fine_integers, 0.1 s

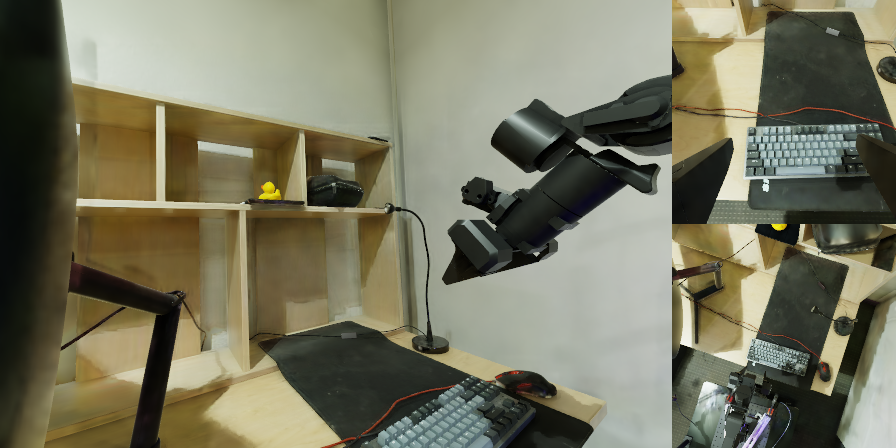R 357 -3 316, 78 0 -63, 0 -100 1, 86. Camera 145 374 373, 82 -57 6, -57 -82 -4
35720,-262,31625,28297,63,13475,8600

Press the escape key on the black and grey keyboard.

36529,-95,31135,28492,39,13124,8600
